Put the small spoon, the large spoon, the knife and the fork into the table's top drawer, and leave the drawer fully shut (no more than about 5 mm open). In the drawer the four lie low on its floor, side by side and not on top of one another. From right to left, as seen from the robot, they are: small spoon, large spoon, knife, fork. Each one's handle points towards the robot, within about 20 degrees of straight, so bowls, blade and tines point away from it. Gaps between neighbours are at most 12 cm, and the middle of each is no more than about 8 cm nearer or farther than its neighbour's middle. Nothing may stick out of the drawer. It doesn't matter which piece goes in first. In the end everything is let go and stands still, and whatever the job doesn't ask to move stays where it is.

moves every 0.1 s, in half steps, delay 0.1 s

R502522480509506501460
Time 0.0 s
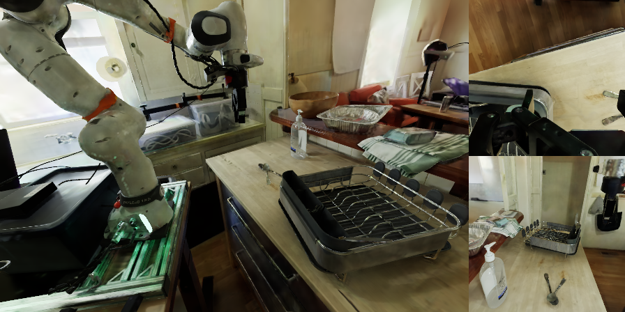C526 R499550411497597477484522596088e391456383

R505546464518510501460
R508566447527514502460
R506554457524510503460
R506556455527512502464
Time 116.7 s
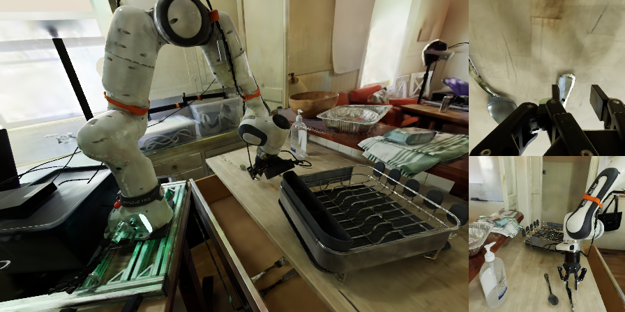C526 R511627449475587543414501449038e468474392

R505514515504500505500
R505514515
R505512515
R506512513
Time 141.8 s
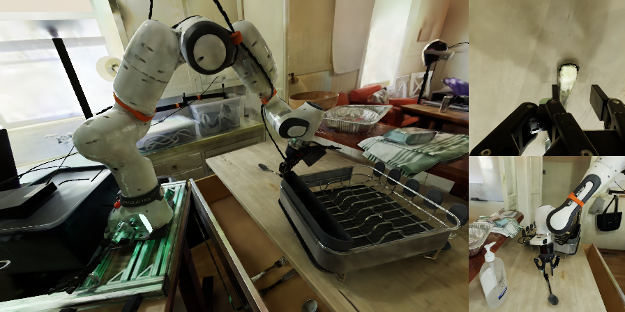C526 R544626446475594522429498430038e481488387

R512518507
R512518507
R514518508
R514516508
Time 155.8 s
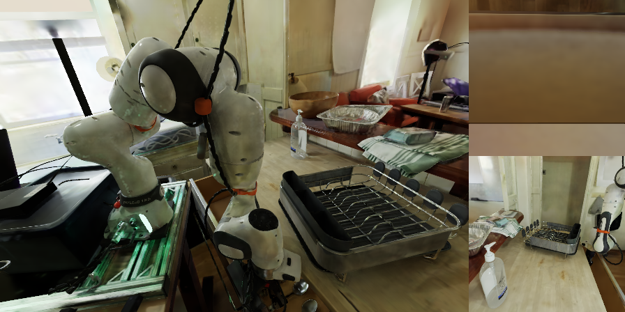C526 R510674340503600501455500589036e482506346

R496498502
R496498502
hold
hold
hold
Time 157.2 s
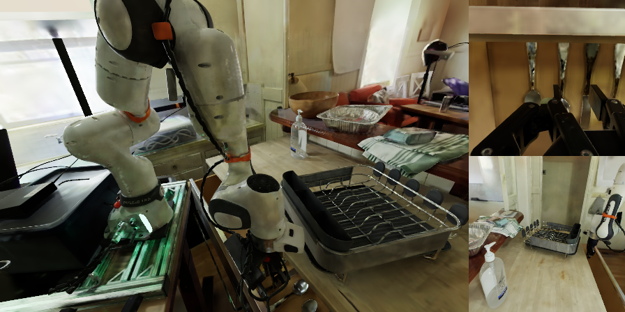C526 R511643340503600500455502590036e467478356

R457340546495514509500
R456340548490518508500
R467382536494514506500
R477424524496508502500
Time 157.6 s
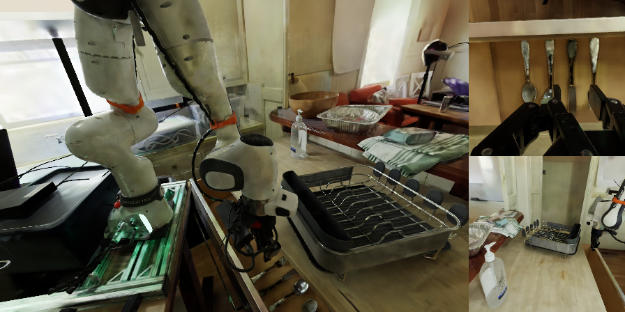C526 R506622347499600496461504592036e451463367

R483464509
R487490495
R493502491
R500502493
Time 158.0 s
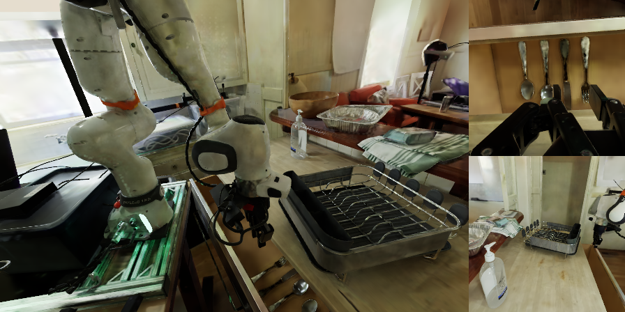C526 R504617349500600495463505593036e443459371

R503500495
R506500497
R508500495
R509500496
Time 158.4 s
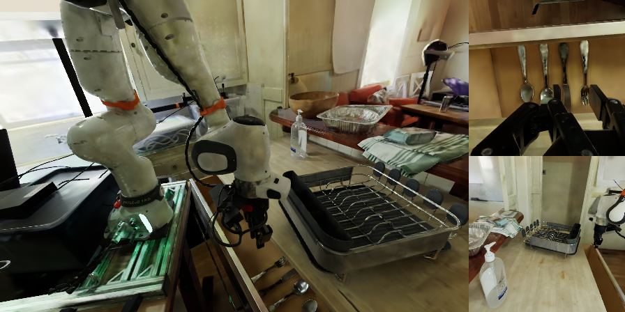C526 R503617348499600495463504593036e443459371

R506502497
R503502499
R500504500
R500504500
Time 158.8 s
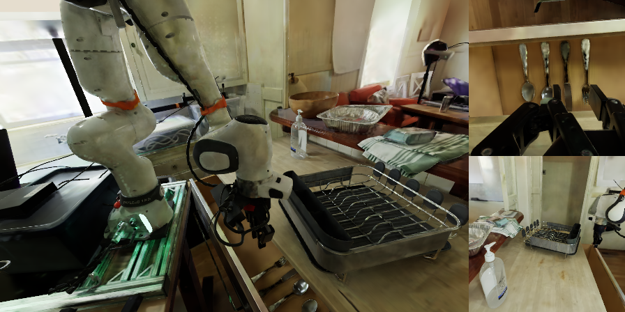C526 R504617348499600495463504593036e443459371

hold
hold
hold
hold
hold
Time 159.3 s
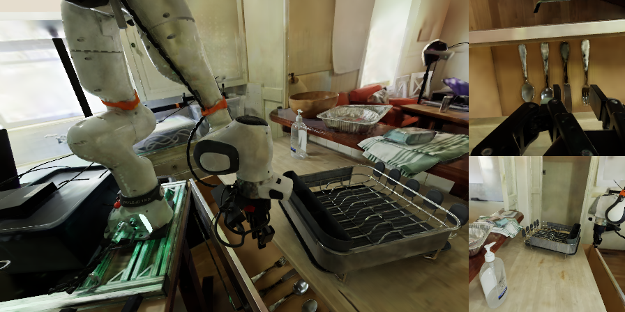C526 R504617348498600495463504593036e444459371

hold
R480512483502500501464
R457526466504498500464
R439538450506498501467
R445536456505500499477
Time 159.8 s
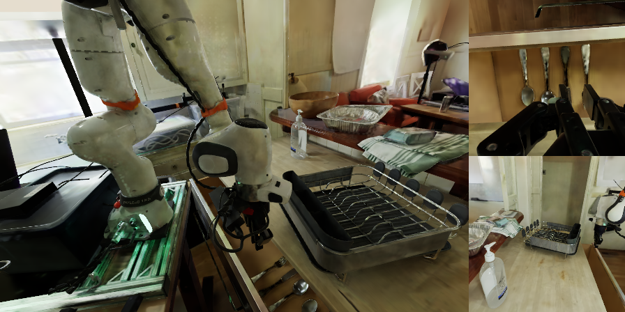C526 R501620345496600496462502593014e445460369

R440538456506502497486
R439538457506500497495
R434540454506500497500
R447532464505500496500
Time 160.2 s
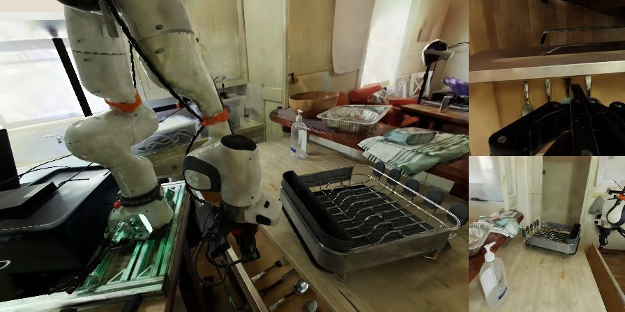C526 R492625337495600500462498593000e447462364

R446534461505502496500
R443538462505502496500
R436542455505500496500
R445534463505500496500
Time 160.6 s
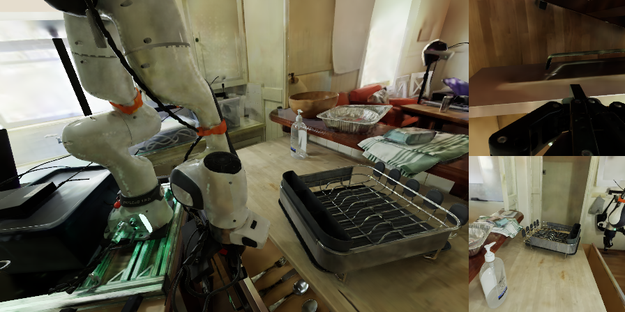C526 R483630330495600503462496592000e448464357

R445540463506502497500
R447544464509504496500
R445550459511506497500
R459544464508506498500
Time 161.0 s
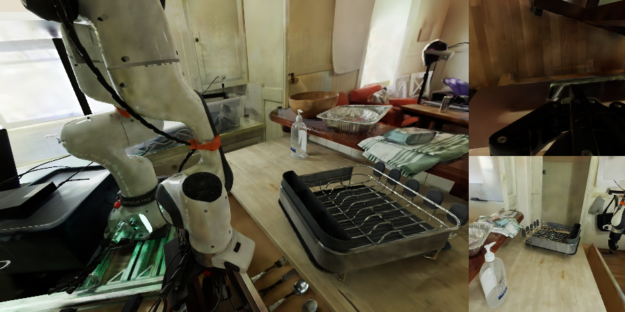C526 R474636325494600507463491592000e448468348

R463556469514512499500
R468568479521516500500
R471568486522518502500
R485574503529524506500
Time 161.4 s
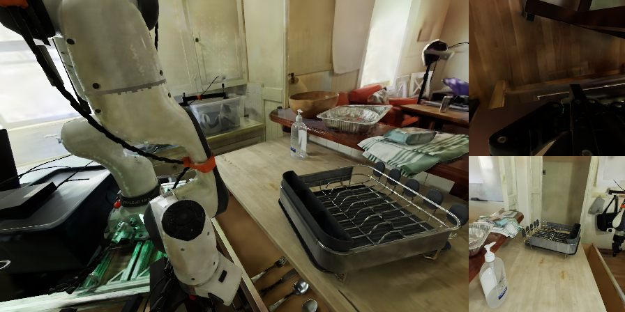C526 R466644320493599515469483594000e447474337

R500576521535530507500
R522574541541534510500
R538572555541536510500
R546570560541540510500
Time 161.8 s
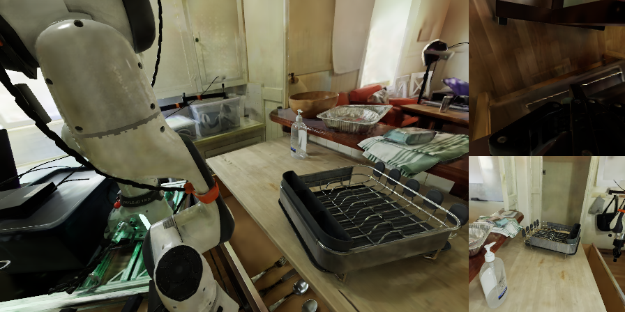C526 R465654324490594533483465592000e448484327

R550568564542542511500
R552552554533536508500
R555538541523528504500
R553520531514520499500
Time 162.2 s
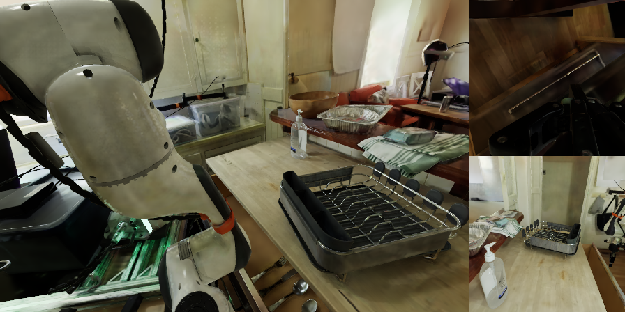C526 R470663332491586550498450587000e450494320

R551506528510514499500
R549496524506510497500
R545492522505510499500
R555492528506510494500
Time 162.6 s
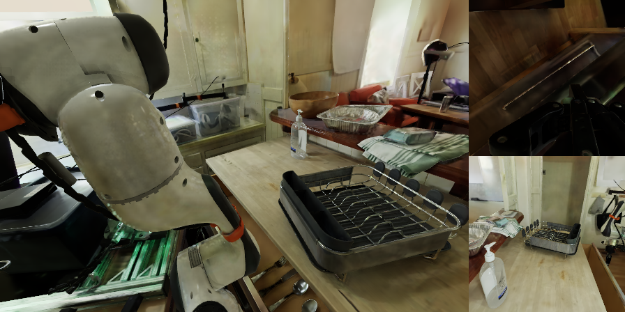C526 R476664335492585552500448585000e452498319

R566494534507508492500
R591496546512508488500
R610496558515508483500
R607496556515508483500
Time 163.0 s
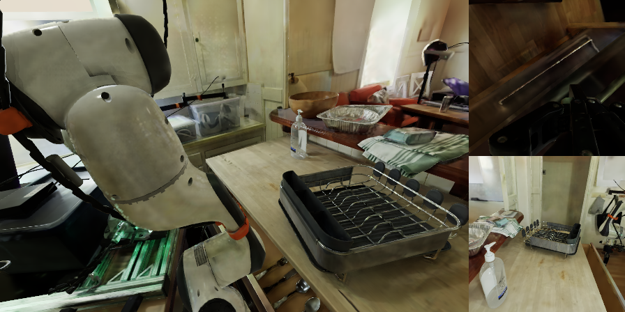C526 R481664338495584554499446584000e453499318

R612496559517508480500
R611494556519508479500
R594494549518508481500
R597494548519508479500
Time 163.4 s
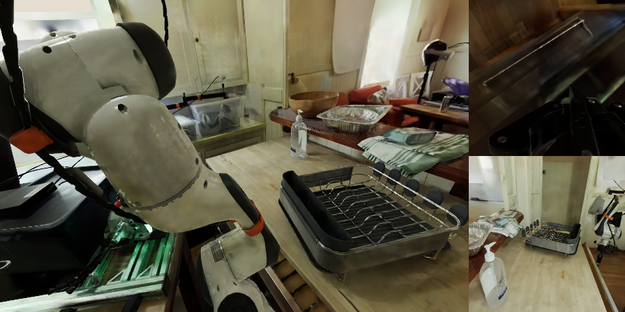C526 R494665345501581558496442581000e454503317

R599494549518508478500
R590494544517508480500
R589492543516508481500
R583490540515506483500
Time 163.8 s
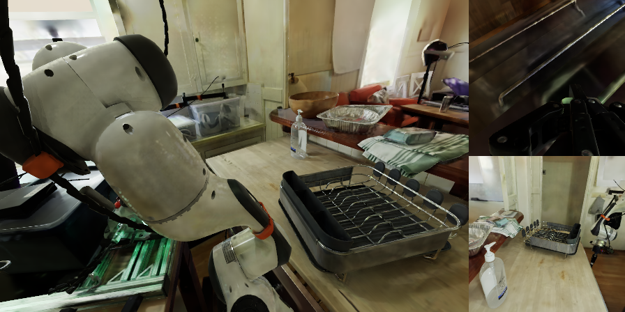C526 R504666350507578563492438578000e455508315

R576490536514506485500
R568488531513506487500
R561486527510506487500
R551486520509506489500
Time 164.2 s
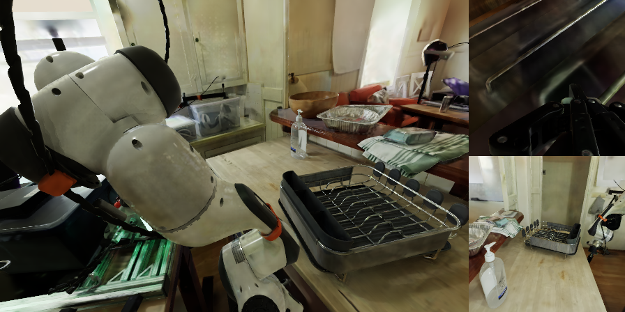C526 R511666354511575565490436576000e455511315

R545484517508506491500
R543484518507506492500
R539484516506506494500
R541484517506506494500
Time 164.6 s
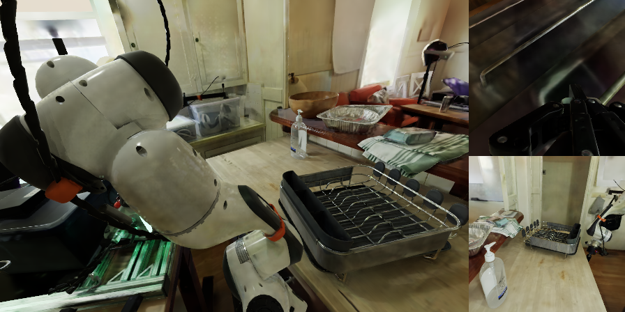C526 R514666355512574566489435575000e456513314

R543484518505506496500
R544484516505506496500
R541484517505506496500
R538484515505506496500
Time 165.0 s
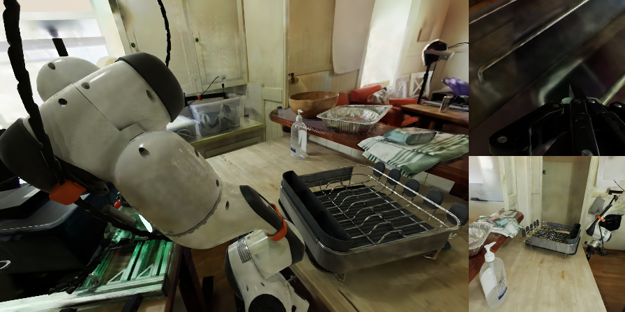C526 R515666356512574566489435575000e456513314

R534484513505506496500
R531484511504506498500
R529484510504506498500
R529484510504506498500
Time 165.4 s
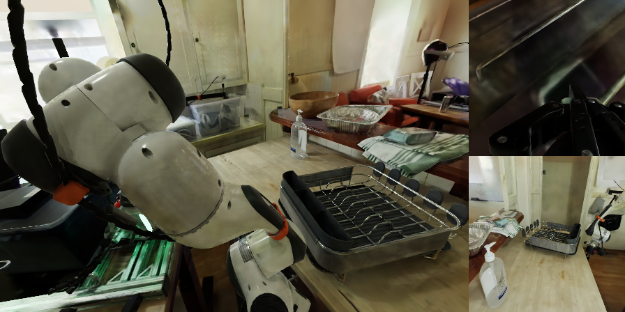C526 R516666356513574566489435575000e457514315

R527484509502504497500
R524484507
R518486506
R518486506
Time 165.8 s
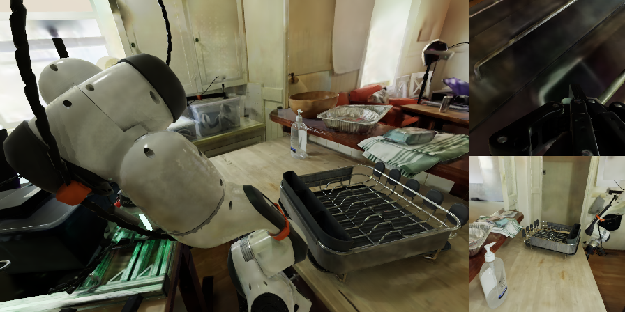C526 R517666357514573567490434575000e457514315

R518486506
R518486506
R518486506
R518486506
R518486506
R518486506
R518486506
R518486506
R493480489497502501540
R468476472492502505540
R444468458489502510537
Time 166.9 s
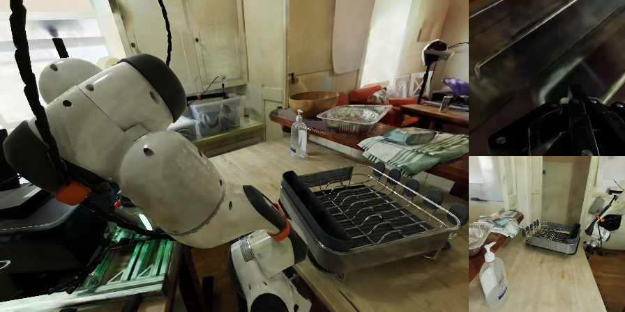C526 R517666356514574566491434575012e457512315

R420440443480498514528
R398416433470496519519
R394384431462496522511
R411402450468496518500
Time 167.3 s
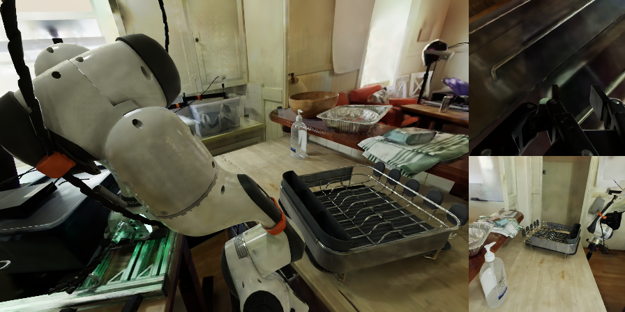C526 R511659348511579560493440580040e455502319

R418390454464496518500
R421382456459494518500
R419368452454494519500
R425352458450492517500
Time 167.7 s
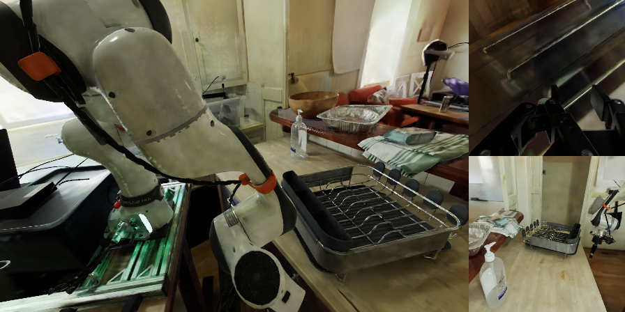C526 R506644342505587548494452587040e453483332

R431340464449490516500
R441334482452488511500
R449332496455488509500
R450376498468492507500
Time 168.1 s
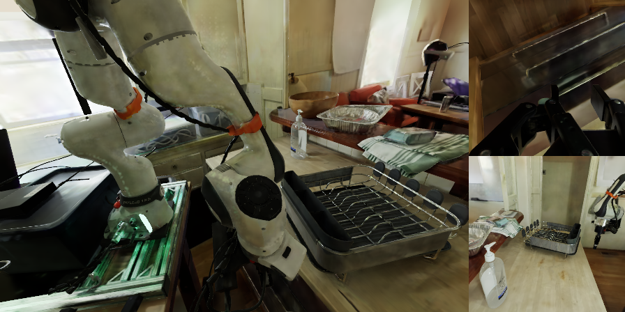C526 R504622339499596529489471595040e447466351

R449424496478496506500
R446468489487500506500
R448494486491502507500
R455504485496502507500
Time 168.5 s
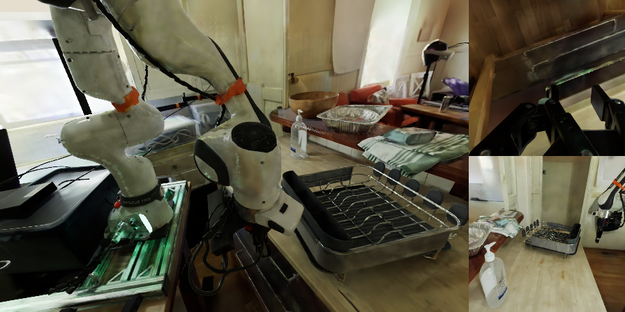C526 R503612340498598522487478597040e439459364

R462504485496502507500
R472502488495502504500
R485498494
R494496499
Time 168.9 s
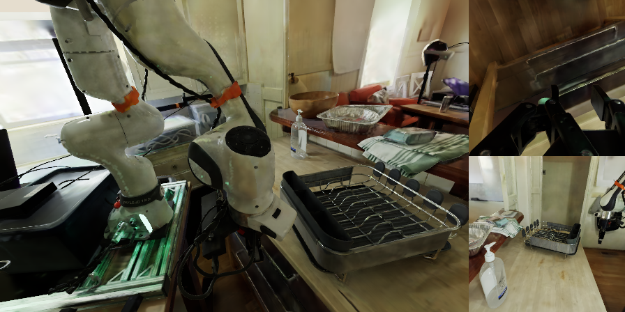C526 R498613338495598521488479597040e439458364

R500494500
R503496499
hold
hold
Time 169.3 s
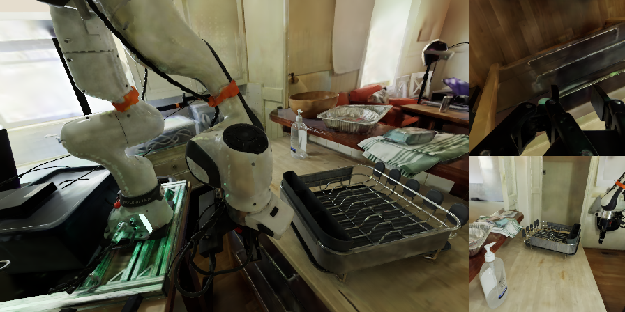C526 R498612338496598520488480597040e438458365

hold
hold
hold
hold
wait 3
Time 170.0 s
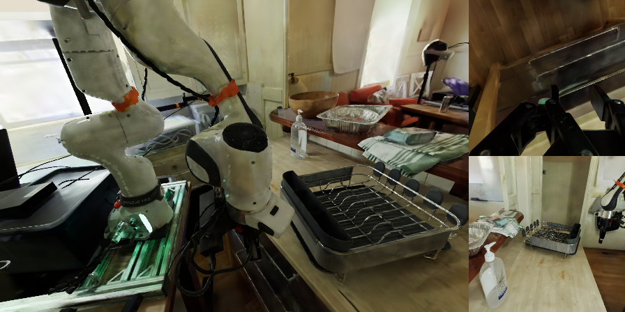C526 R498613338496598519488480597040e438458365

hold
hold
hold
hold
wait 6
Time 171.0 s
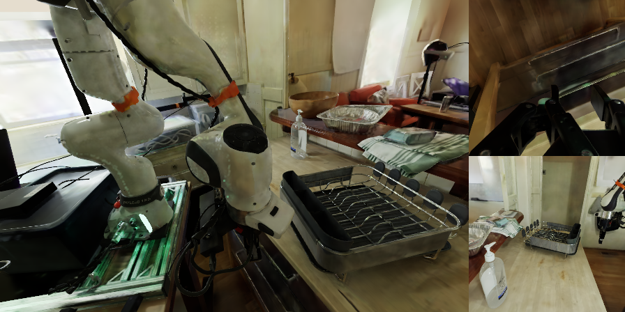C526 R498613338496598519488480597040e438458365

done
